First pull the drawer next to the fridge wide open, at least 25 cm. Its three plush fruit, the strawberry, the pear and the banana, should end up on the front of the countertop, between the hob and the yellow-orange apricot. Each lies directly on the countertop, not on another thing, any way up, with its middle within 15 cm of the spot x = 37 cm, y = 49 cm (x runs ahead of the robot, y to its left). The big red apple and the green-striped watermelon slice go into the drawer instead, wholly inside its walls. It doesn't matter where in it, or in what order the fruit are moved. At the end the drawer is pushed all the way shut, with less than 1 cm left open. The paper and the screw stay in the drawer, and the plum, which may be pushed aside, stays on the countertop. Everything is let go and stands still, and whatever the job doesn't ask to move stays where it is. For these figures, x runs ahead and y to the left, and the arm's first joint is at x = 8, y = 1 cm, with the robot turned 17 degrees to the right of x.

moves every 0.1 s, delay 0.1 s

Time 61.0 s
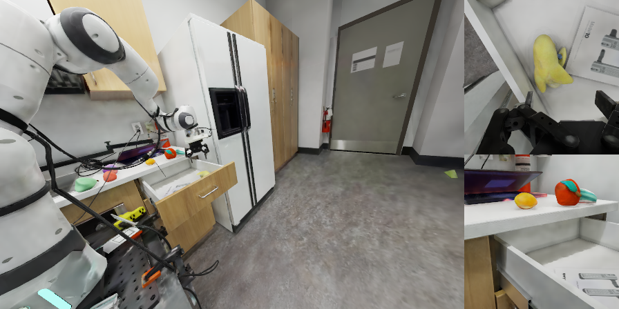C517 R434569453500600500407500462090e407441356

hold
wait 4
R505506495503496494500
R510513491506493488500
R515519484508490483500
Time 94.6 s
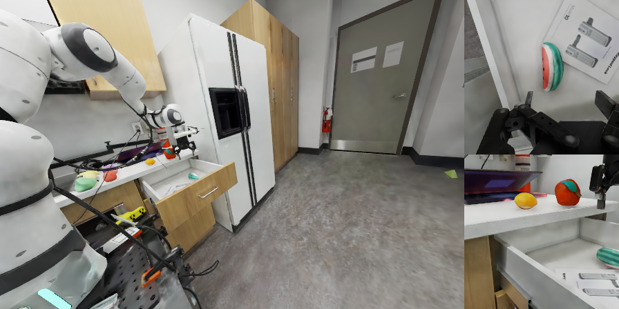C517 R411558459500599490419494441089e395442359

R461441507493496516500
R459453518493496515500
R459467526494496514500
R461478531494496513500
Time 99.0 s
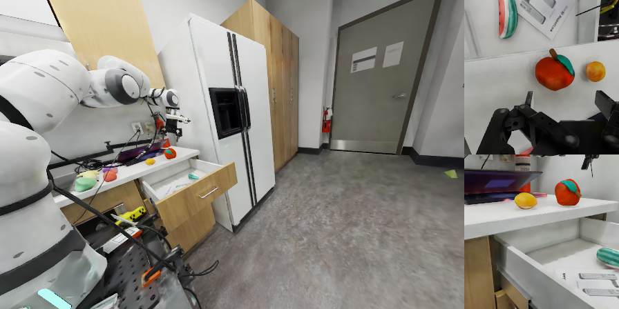C517 R383533476474594476431465437089e396463374

R499527490
R498531489
R497531490
R495529490
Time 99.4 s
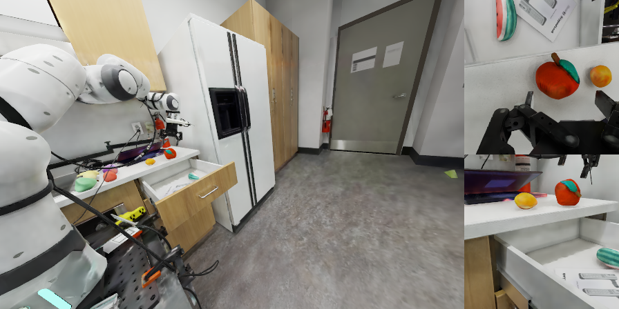C517 R383541474474594476430465437089e396460372

R494528491502497500500
R492528492502497500500
R492526493502498500500
R492524495502498500500
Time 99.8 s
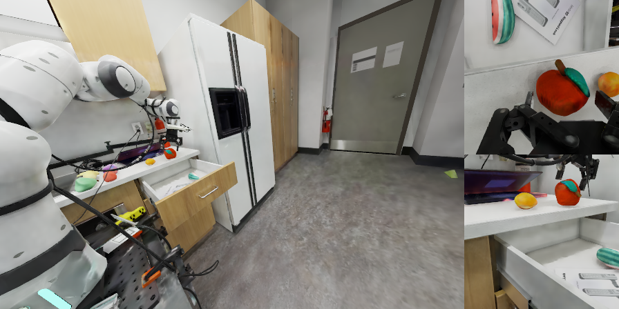C517 R382550471475594475430465438089e395458371

R493519496502498501500
R493514498502497501500
R494508500503497501500
R495503502503498501500
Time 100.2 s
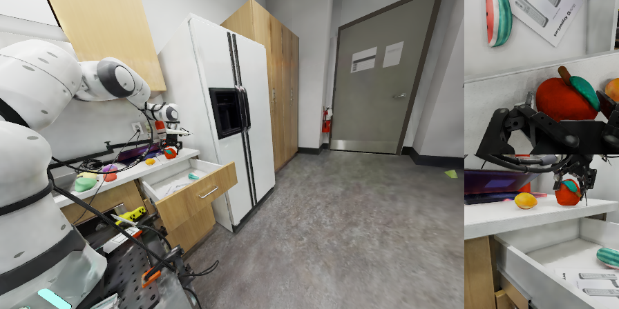C517 R380556468475593475430465438089e395458371

R495500503503498501500
R495498504502498501500
R495498504502498501460
R496499504502498501460
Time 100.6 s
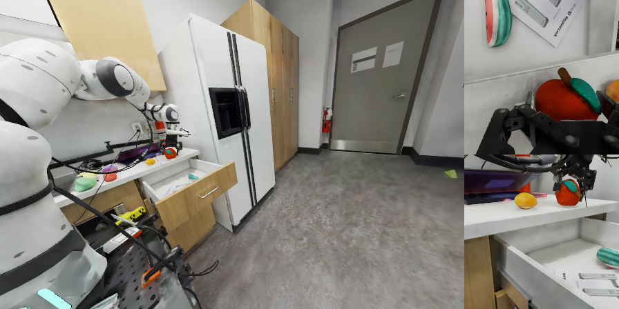C517 R380556468475594475430465437088e395457371

R496500504502498501460
R498501503502498501460
R498502502501499500460
R500502501500500500460
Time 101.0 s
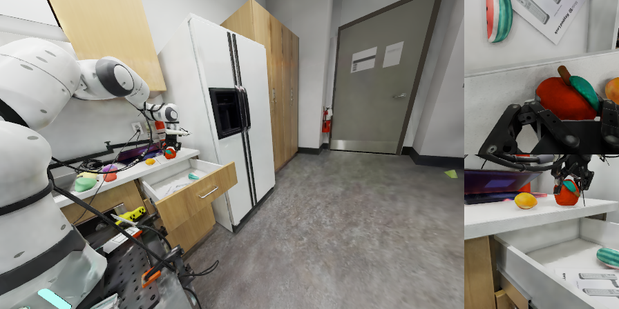C517 R379556469475594476432466435069e395457371

R500501500500500500460
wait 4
R505486504
R508472507
R512459510
R515450510
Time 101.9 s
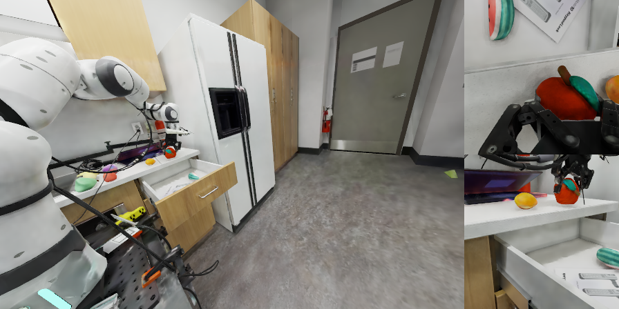C517 R380554471475594478432466435069e395457370

R512460506
R509474503
R505488500
R503496498497500499490
